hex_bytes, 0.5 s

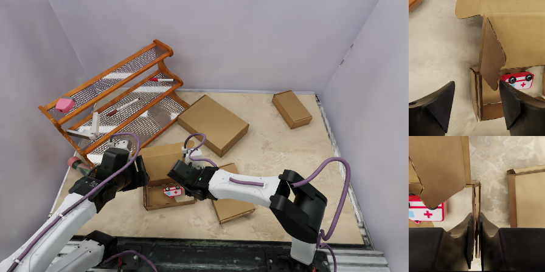R -37 813 329, -14 82 55, 98 4 19, 8. L -229 757 333, 10 77 63, 97 -23 13, 60. Camera 856, 0 83 56, 100 0 0

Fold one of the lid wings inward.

800800800800800800FC771584174D75E7DF7FD55C
